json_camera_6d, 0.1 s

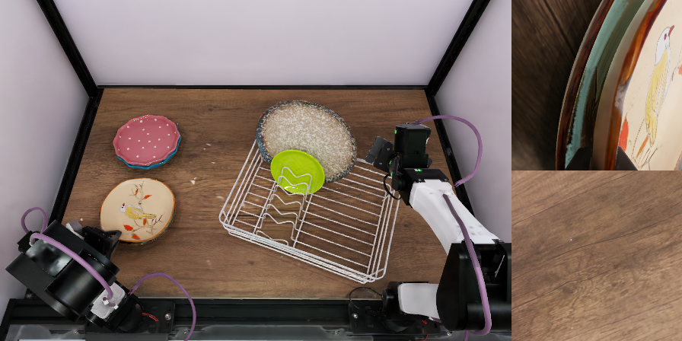R 353 -39 945, 22 -26 94, 90 42 -10, 88. L -359 168 963, 35 -24 90, 25 -91 -34, 7. Camera 935, -1 -54 -84
{"right": {"position": [0.353, -0.039, 0.945], "rotation": [0.368, -0.871, -0.325, 0.903, 0.419, -0.099], "gripper": 0.088}, "left": {"position": [-0.359, 0.168, 0.963], "rotation": [-0.902, -0.349, 0.255, 0.254, -0.905, -0.341], "gripper": 0.007}}

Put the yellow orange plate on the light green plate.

{"right": {"position": [0.353, -0.040, 0.945], "rotation": [0.368, -0.871, -0.326, 0.903, 0.419, -0.099], "gripper": 0.088}, "left": {"position": [-0.356, 0.163, 0.960], "rotation": [-0.900, -0.351, 0.257, 0.250, -0.901, -0.355], "gripper": 0.030}}
